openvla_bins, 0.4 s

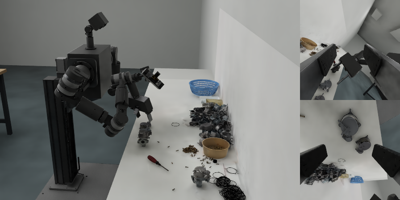R -33 102 1893, 27 75 61, -76 -22 61, 86. L 33 -132 2008, 14 6 -99, -74 -66 -15, 50. Camera 853, 0 -94 -34

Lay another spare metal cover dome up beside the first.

done
